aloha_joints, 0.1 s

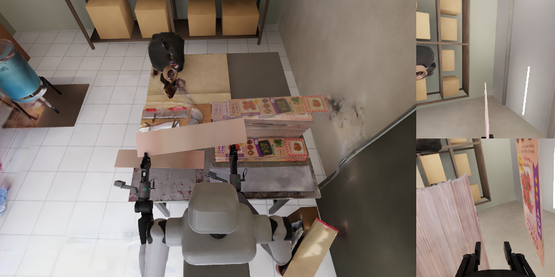R joints -16 17 -34 -123 -82 36 -15, 423 -101 220, 94 -1 35, -35 -19 92, 34. L joints 36 12 -26 -127 -118 18 -21, 381 342 252, 89 -7 45, -44 6 89, 3. Camera -122 25 1222, 52 0 -86, -2 -100 -2
[0.635, 0.208, -0.456, -2.212, -2.056, 0.307, -0.359, 0.04, -0.283, 0.290, -0.588, -2.143, -1.432, 0.620, -0.256, 0.49]

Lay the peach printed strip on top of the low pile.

[0.506, 0.218, -0.324, -2.205, -1.914, 0.231, -0.335, 0.00, -0.297, 0.323, -0.654, -2.139, -1.604, 0.669, -0.294, 0.48]
